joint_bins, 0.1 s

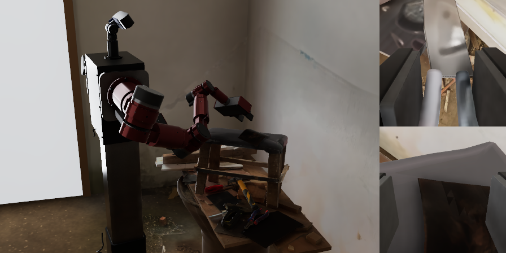R joints 156 -113 33 59 6 -81 -150, 584 -82 384, 76 11 -64, 39 -87 31, 45. L joints -82 -66 77 -95 -63 80 74, 364 500 98, 31 -56 -77, -88 -48 -1, 24. Camera -342 -1652 997, 36 87 -34, 93 -38 0

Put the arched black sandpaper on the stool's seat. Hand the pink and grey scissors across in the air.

128 128 128 128 128 128 128 148 128 128 128 128 128 128 128 42
